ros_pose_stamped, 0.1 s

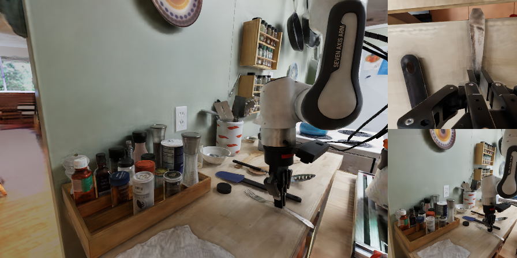R 240 187 25, -17 2 -98, 10 100 0, 13. Camera 126 686 331, 66 -72 -22, -73 -68 4
pose: {position: {x: 0.2401, y: 0.1865, z: 0.0246}, orientation: {x: -0.048, y: -0.995, z: -0.006, w: 0.087}}
gripper: {position: 0.0131}

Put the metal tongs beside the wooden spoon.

pose: {position: {x: 0.2401, y: 0.1863, z: 0.0344}, orientation: {x: -0.048, y: -0.995, z: -0.005, w: 0.088}}
gripper: {position: 0.0001}
